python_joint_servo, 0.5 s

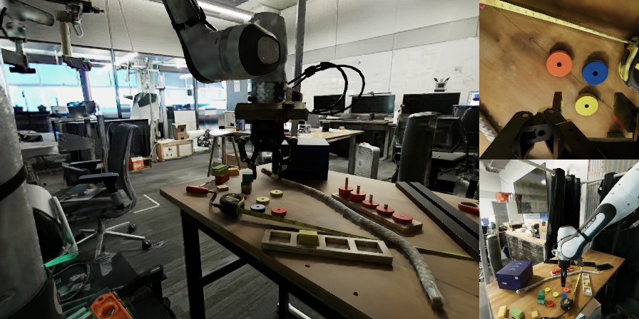R joints 2 3 10 -138 2 143 -30, 489 104 91, 3 1 -100, -65 76 -1, 51. Camera 62 -300 259, 63 75 -21, 76 -65 -2
arm.servo_j([0.034, 0.045, 0.171, -2.416, 0.031, 2.495, -0.521])
arm.gripper.move(0.051)

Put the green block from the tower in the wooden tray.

arm.servo_j([0.103, 0.171, 0.213, -2.225, -0.025, 2.391, -0.396])
arm.gripper.move(0.050)
